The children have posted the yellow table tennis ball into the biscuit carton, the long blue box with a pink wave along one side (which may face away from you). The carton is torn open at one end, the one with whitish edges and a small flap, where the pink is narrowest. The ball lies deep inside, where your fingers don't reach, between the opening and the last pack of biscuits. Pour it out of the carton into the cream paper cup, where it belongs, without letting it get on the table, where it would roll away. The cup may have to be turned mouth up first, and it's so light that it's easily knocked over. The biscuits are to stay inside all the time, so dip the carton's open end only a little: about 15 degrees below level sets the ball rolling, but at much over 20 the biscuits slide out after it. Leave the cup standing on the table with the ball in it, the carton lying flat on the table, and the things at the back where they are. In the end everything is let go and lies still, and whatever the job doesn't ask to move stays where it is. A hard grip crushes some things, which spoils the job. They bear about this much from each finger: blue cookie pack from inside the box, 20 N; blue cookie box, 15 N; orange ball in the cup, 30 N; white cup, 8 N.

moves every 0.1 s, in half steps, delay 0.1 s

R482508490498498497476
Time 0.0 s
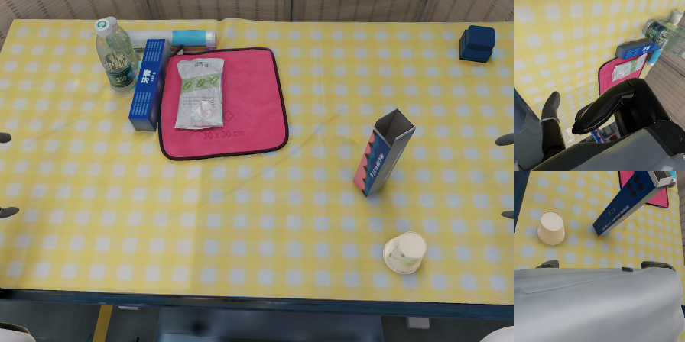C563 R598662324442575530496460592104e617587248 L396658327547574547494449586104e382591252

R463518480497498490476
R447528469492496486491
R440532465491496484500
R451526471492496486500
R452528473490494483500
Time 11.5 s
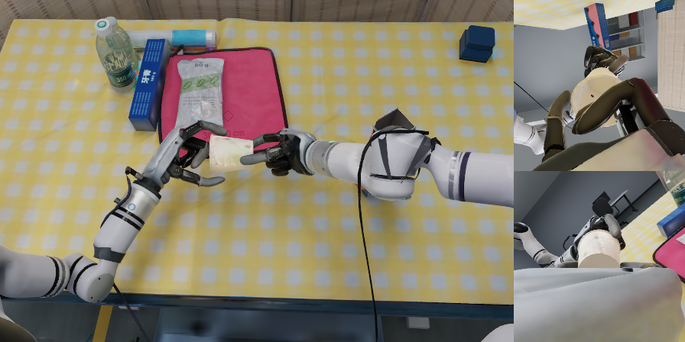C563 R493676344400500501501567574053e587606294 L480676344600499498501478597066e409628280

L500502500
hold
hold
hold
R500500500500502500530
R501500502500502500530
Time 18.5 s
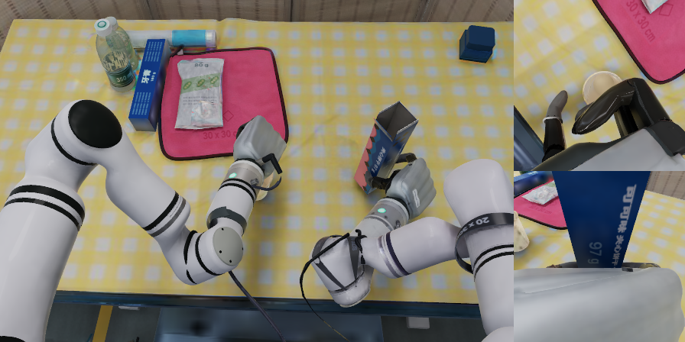C563 R557692344455550574585500552043e570624294 L492682345481598509553502585086e448600310

R501476502 L461456500
R501470502 L448444507
R503480501 L439458506
R503492501 L430470504
L425478502
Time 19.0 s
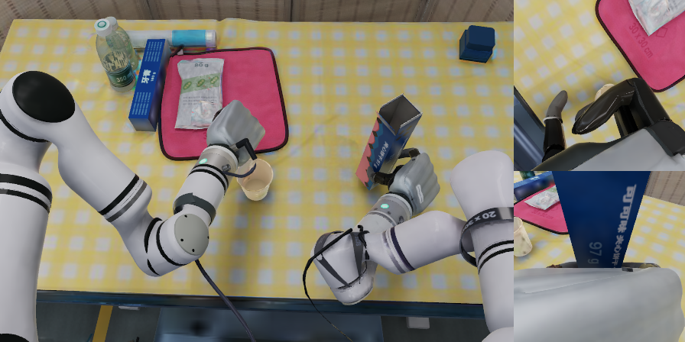C563 R557688344455550574585500552043e570621296 L480672344481598508553503585086e438591311

L428486503
Re493488508 L426496504
Re492486510 L432502503
L452502500
L464504498
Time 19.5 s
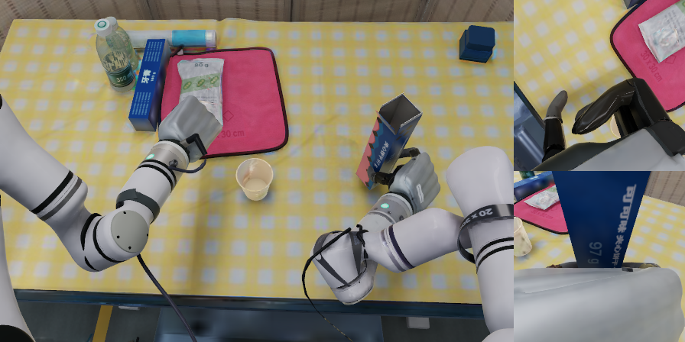C563 R557687344455550574585500552043e569620297 L463671345481598509552503585086e424585308

L467506499
L468508500
L475506501
L480504502
Re492488510 L480502502
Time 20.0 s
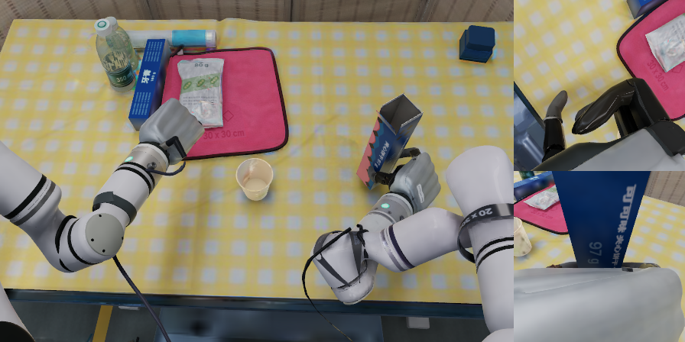C563 R557687344455550574585500552043e569620297 L457672345481598508553503585086e418584305

Re490486511 L482502501
L482504501
L485504502
L487502501
L492502502
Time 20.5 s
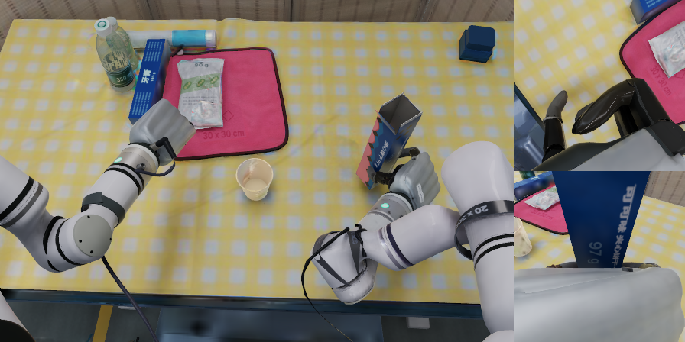C563 R557687344455550574585500552043e568619298 L454673345481598508553503585086e416583304

L497502502
hold
hold
hold
R500498500496496493500
R500494500492492486500
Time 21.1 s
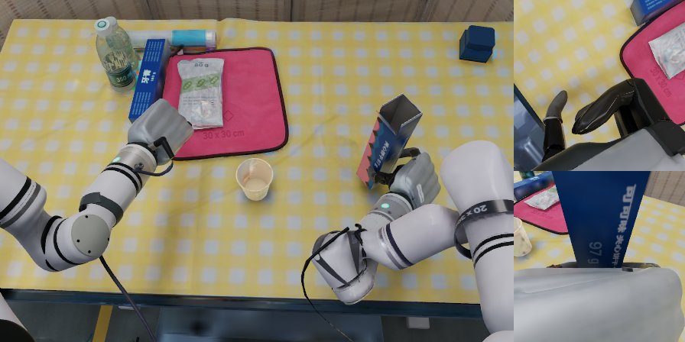C563 R557687344455552573585499553043e567617298 L453673345481598509553503585087e415583304

R499492503487486478500
R499490503486482471500
R497490502485482470500
R498492501485482470500
R497492502485482470500
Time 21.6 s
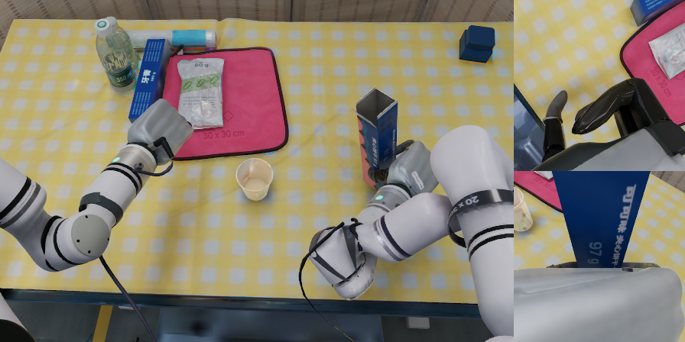C563 R557686344461571558574488566043e563612301 L453673345481598509553503585087e415583304

R497494502485482470500e461468516
R495496503485480470500e457468514
R495496503484480468500
R495496503485482470500
R495496503485482470500
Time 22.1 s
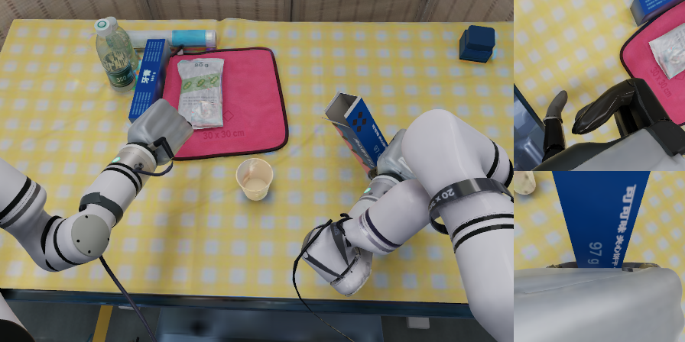C563 R556685344475588540557480580043e555606304 L453673345481598508553503585087e415583304

R495496503485482470500
R495496503485482470500
R495496503485482470500
R494498501485482470500
R492500502485482470500
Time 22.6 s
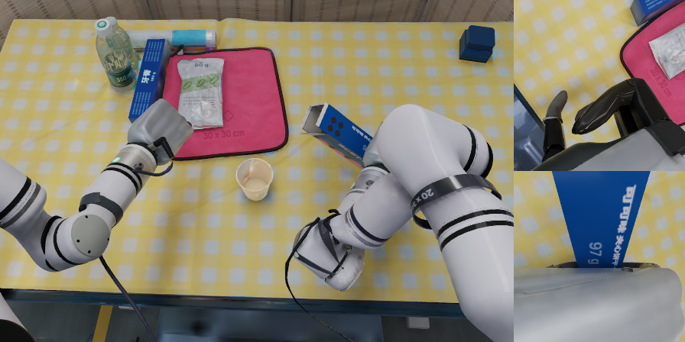C563 R555684344496597524537479590043e547602305 L453673345481598508553503585087e415583304

R491500501483482471500
R491500501483482471500
R491500501485480470500
R489502502485480470500
R488502500483482471500
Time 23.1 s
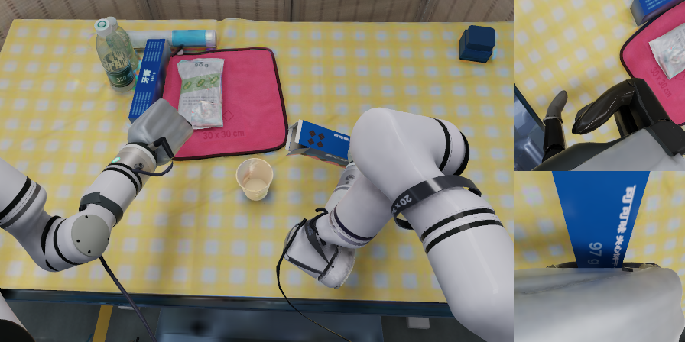C563 R553684344521597510516486598043e540600304 L453673345481598508553503585087e415583304

R488502500483482471500
R487502501485482470500
R487504501490486478500
R484506500492490486500
R486506499493494488500
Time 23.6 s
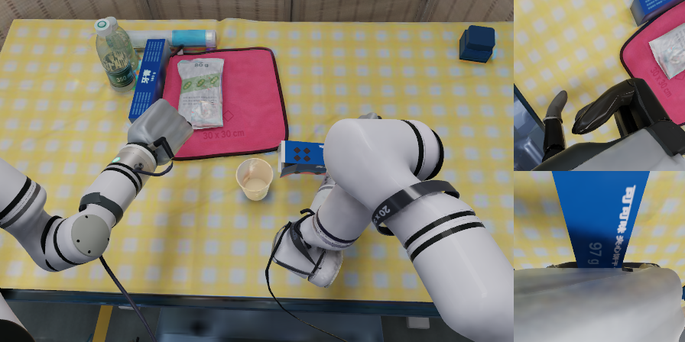C563 R550685345541591503501497600043e534599302 L453673345481598508553503585087e415583304

R484506500494494490500
R488504500496496493500
R495502499
hold
hold
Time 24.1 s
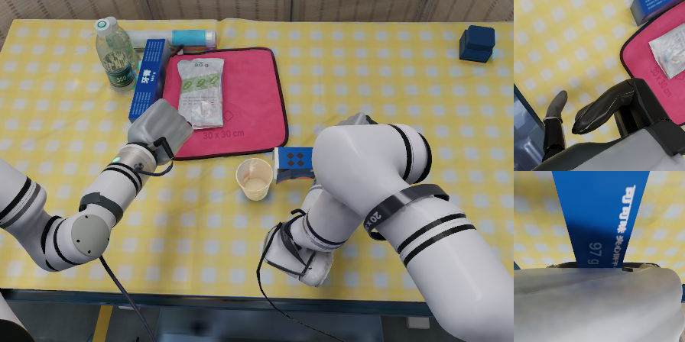C563 R548685345545589501498499600043e530600301 L453673345481598508553503585087e415583304

hold
R490492499499498491500
R479484500501496481500
R475476501502498476500
R481472499500500472500
R482464501502500471500
R479462500502500471500
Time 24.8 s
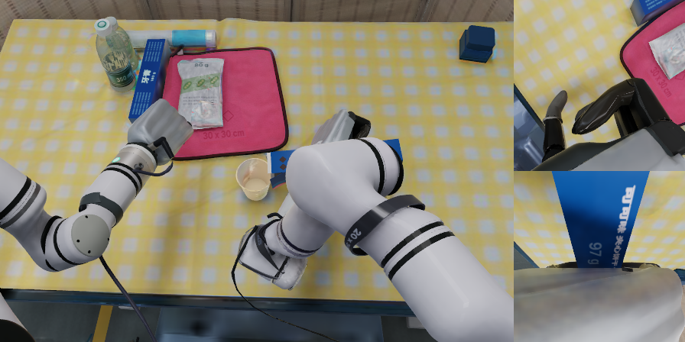C563 R544679345565576502497501600043e523601298 L453673345481598508553503585087e415583304

R486478499503500485500
R493494500
hold
hold
hold
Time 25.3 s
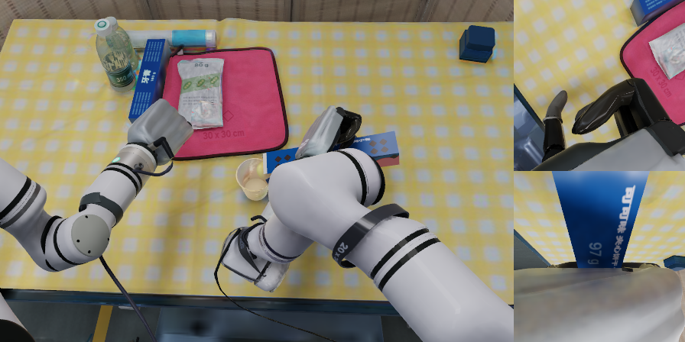C563 R542676345570572502497500600043e520602295 L453673345481598508553503585087e415583304

hold
hold
hold
hold
R522500501
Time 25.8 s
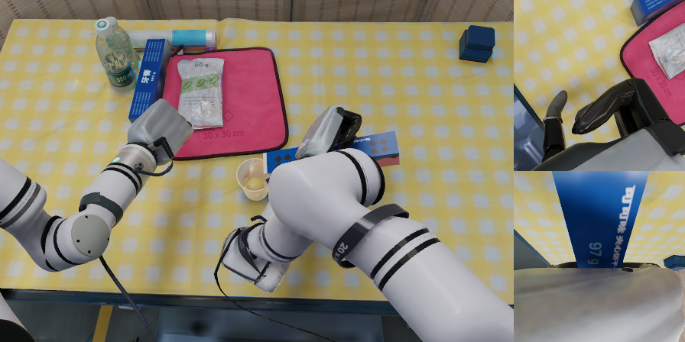C563 R542676345570572502497500600043e521602296 L453673345481598508553503585087e415583304

R545500502500500504500
R564514502499500510500
R569526504499500514500
R557528499498500513500
R544540500497500515500
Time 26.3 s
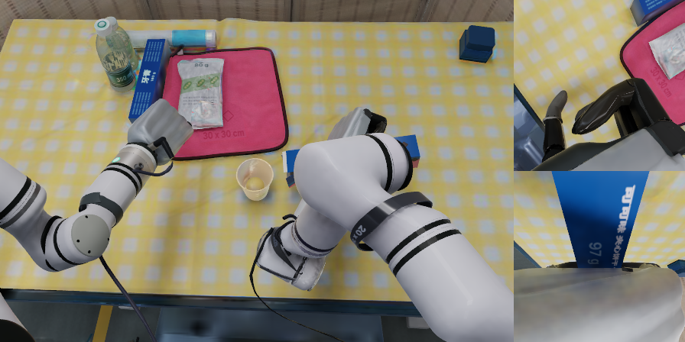C563 R555680345562578503497499600043e528602300 L453673345481598508553503585087e415583304

R533558501498500520500
R530552499497500515500
R520556498499500510500e535540500
R511560498498500508500e530548496
R509560495498502508500
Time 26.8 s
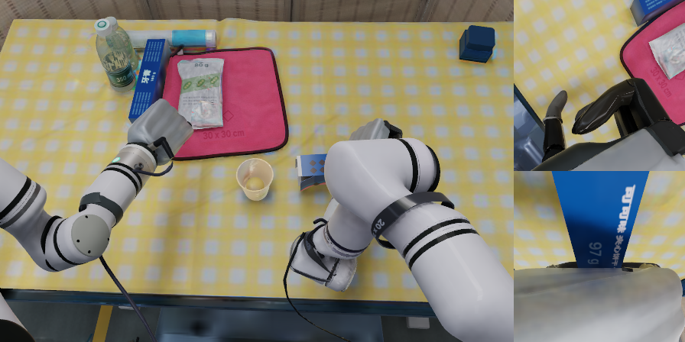C563 R560694345551586503497499600043e536608301 L453673345481598508553503585087e415583304

R505538497
R503532498
R502530499
R501530497
R502524499e515522494
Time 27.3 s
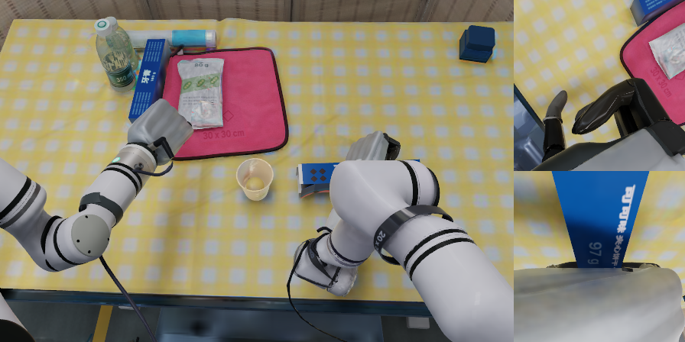C563 R561701345549587503497499600043e538616299 L453673345481598508553503585087e415583304

R502520499e518520494
R503518498
R502516499
R501518497
R501518497
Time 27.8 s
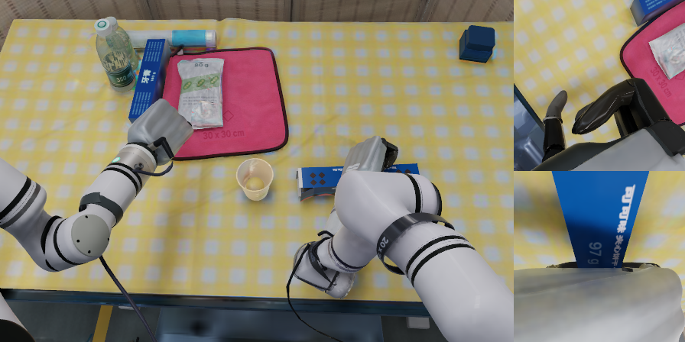C563 R561706345549587503497498600043e540620297 L453673345481598508553503585087e415583304

R501512497
R502504499
hold
hold
R502502499498498501538
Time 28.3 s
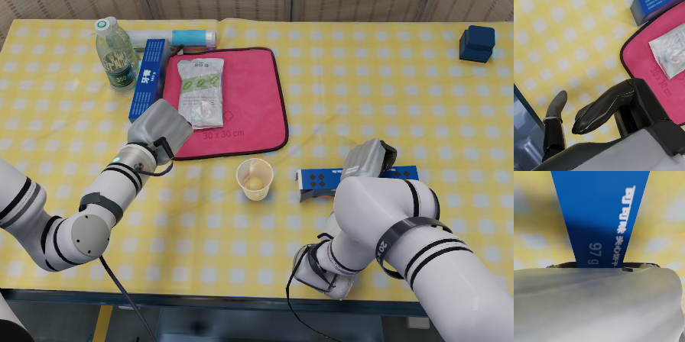C563 R561707345549587503497499600043e540621297 L453673345481598508553503585087e415583304

R502500499498498501538
R503484501498500501521
R500470500498500501506
R498440504
R498420501
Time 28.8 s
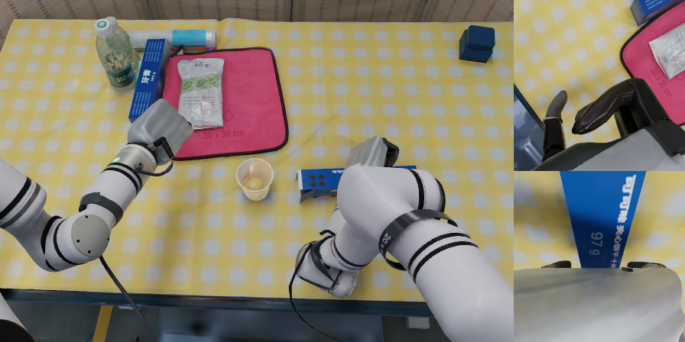C563 R561702345549587501497501600074e541616299 L453673345481598508553503585087e415583304

R499414505e522434529
R498424504e524440521
R498458501
R498484501
hold
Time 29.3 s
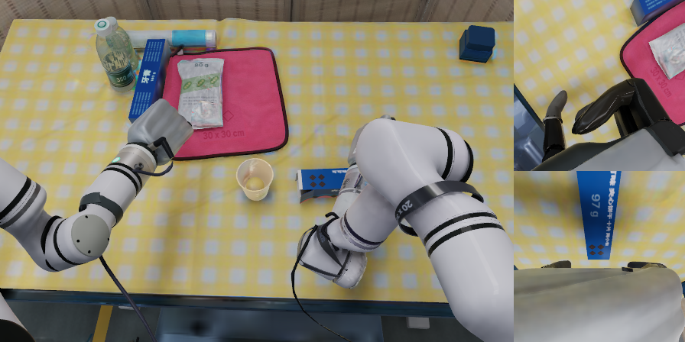C563 R561688345549587502497500600074e544604304 L453673345481598508553503585087e415583304

hold
hold
hold
hold
hold
hold
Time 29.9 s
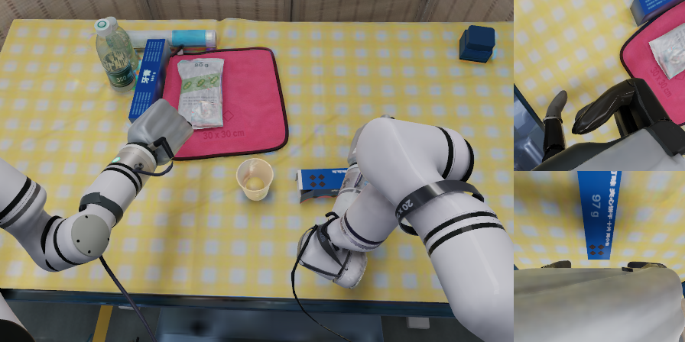C563 R561688345549587502497500600074e544604304 L453673345481598508553503585087e415583304

hold
hold
hold
hold
hold
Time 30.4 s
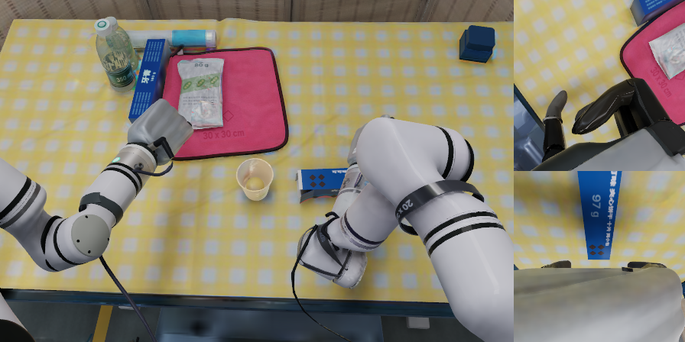C563 R561688345549587502497500600074e544604304 L453673345481598508553503585087e415583304

hold
hold
hold
hold
hold
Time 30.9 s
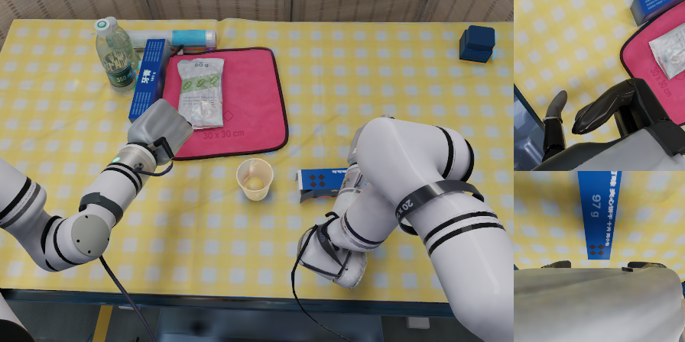C563 R561688345549587502497500600074e544604304 L453673345481598508553503585087e415583304

done
